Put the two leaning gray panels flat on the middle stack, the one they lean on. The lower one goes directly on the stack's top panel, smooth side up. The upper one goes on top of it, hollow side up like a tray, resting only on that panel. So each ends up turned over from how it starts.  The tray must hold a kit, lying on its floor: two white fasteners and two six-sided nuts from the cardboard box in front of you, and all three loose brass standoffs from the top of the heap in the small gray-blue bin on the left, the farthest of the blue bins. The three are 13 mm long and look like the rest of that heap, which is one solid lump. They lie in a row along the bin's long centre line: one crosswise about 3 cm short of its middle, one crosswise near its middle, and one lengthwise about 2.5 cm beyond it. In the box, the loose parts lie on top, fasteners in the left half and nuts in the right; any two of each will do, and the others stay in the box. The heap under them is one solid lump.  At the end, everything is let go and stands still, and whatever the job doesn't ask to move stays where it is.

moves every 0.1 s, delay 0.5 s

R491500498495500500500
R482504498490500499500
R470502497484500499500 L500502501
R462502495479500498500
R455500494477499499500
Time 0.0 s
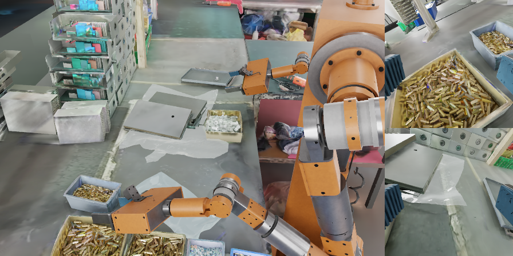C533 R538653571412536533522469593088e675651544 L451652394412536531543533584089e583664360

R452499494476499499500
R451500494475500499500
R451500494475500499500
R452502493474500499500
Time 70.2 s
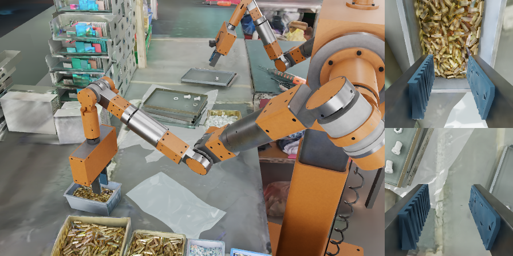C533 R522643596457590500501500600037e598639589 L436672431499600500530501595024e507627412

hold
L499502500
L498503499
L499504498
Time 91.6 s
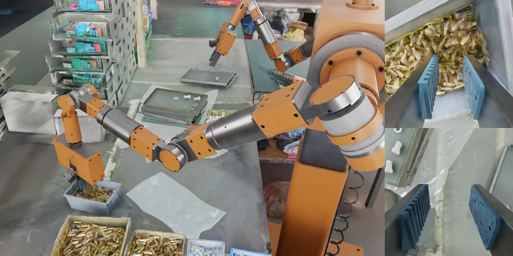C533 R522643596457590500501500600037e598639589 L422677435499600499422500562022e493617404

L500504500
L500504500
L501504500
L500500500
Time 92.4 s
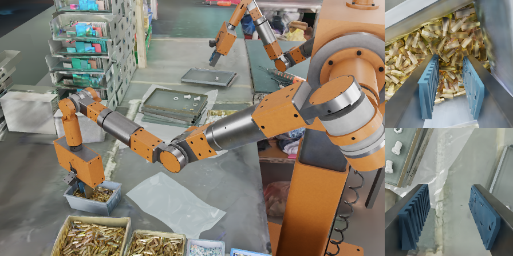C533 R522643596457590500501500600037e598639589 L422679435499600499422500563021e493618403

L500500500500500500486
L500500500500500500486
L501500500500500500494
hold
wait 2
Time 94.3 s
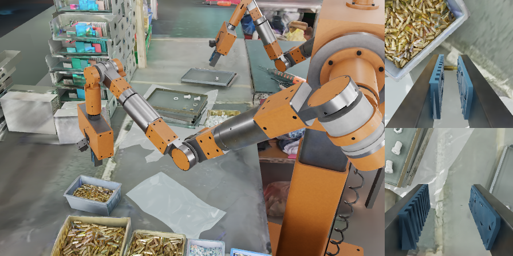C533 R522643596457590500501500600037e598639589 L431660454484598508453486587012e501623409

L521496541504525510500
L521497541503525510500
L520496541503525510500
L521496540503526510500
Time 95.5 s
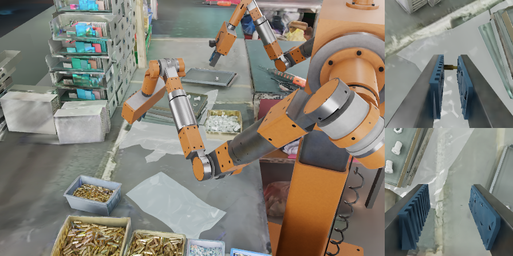C533 R522643596457590500501500600037e598639589 L458655508474582552569478569012e511632411

L534513547503520508500
L530513539502516507500
L525509533502513506500
L518510524501510504500e500486512
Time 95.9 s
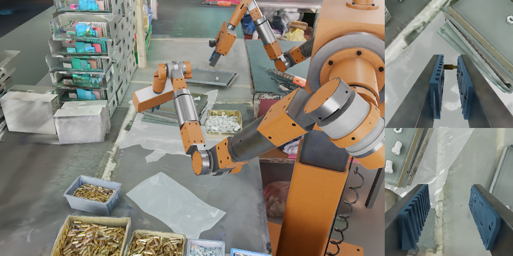C533 R522643596457590500501500600037e598639589 L471658531485575564593490534012e511629416

L513510517500507502500e499488509
L505510509500503501500
L502511504
L501507502500500500514
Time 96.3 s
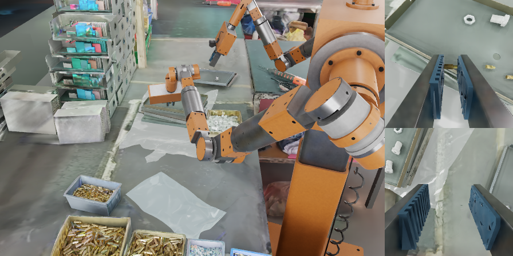C533 R522643596457590500501500600037e598639589 L482663545492572569599498513012e513625421

L501502500500500500510
hold
hold
hold
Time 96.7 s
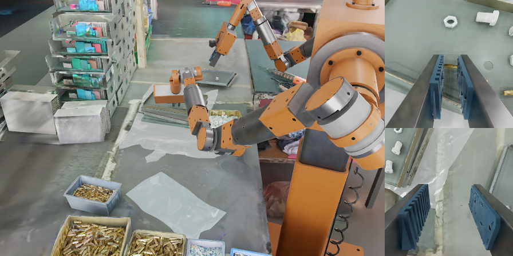C533 R522643596457590500501500600037e598639589 L485667550495572570600500507015e514622425

hold
hold
hold
hold
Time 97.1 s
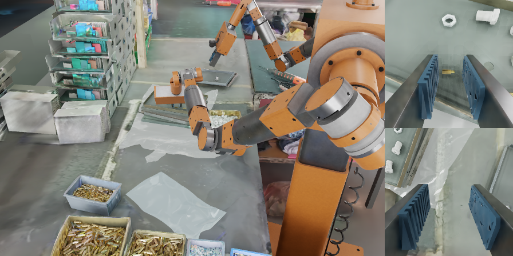C533 R522643596457590500501500600037e598639589 L485668550495571570600500507022e514622425

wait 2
L499491498
L498481495
L500475489500500500518
L502473485500500501518
L503475483500500501530
L503477483500500500521
L503477483500500500531
L503478484500500500520
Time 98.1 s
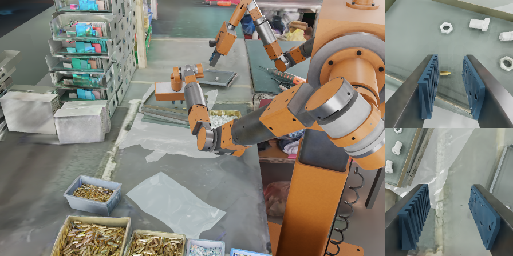C533 R522643596457590500501500600037e598639589 L486659547496571570600500507035e512623423

L502483488501500500519
L501488491501500500509
L501494495
hold
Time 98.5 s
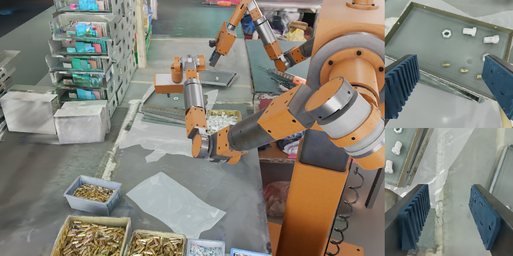C533 R522643596457590500501500600037e598639589 L487649540495572570600500507074e509624419

hold
hold
hold
hold
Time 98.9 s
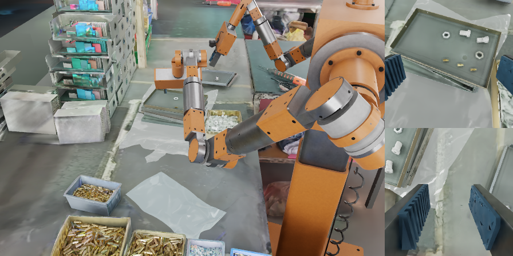C533 R522643596457590500501500600037e598639589 L488644537495571570600501506087e508625417

hold
hold
hold
hold
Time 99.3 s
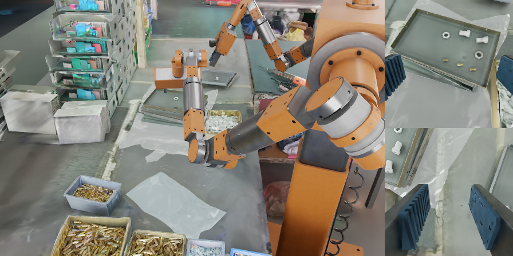C533 R522643596457590500501500600037e598639589 L488644537495571570600501506087e508625416

hold
hold
hold
hold
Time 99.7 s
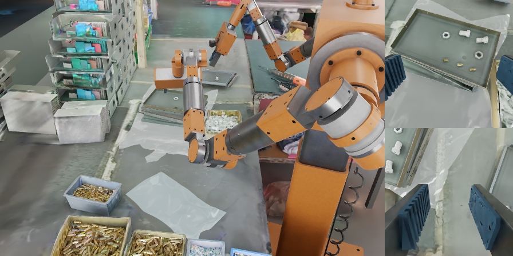C533 R522643596457590500501500600037e598639589 L488645537495571570600501506087e508625416

hold
hold
hold
hold
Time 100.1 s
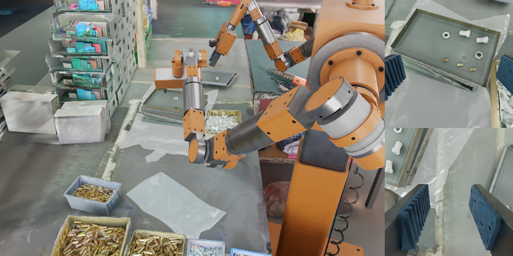C533 R522643596457590500501500600037e598639589 L488645537495571570600501506087e508625416

done
